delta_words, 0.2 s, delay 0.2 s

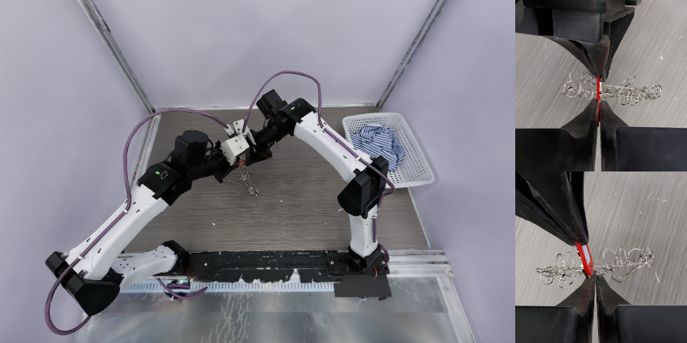R -50 626 394, -76 59 -27, -33 0 94, 3. L -81 594 367, 67 51 54, 51 21 -83, 4. Camera 856, -2 87 49, 100 3 0

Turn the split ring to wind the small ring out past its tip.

R right 0 close 3 L near 1 tipaway 0 close 4
